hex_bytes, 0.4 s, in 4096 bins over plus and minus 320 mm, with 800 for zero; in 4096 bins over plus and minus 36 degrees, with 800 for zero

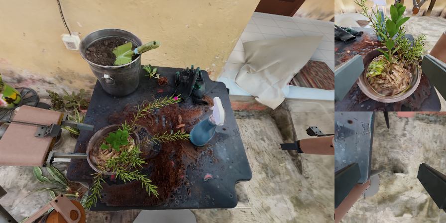R 514 443 169, -3 96 28, 99 -1 14, 78. L -183 417 145, 92 38 5, 8 -6 -100, 78. Camera 605, 10 84 53, 99 -12 0

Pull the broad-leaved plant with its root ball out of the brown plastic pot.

8008008008008008000018148008037F8850881000
